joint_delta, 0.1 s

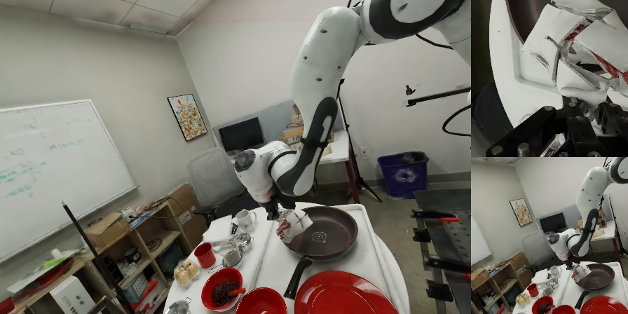R joints 24 27 -14 -115 -40 139 33, 622 38 208, 18 -49 -85, -15 84 -51, 20. Camera 260 602 626, 62 -76 -21, -77 -53 -35

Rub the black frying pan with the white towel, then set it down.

R516552517577515461501480
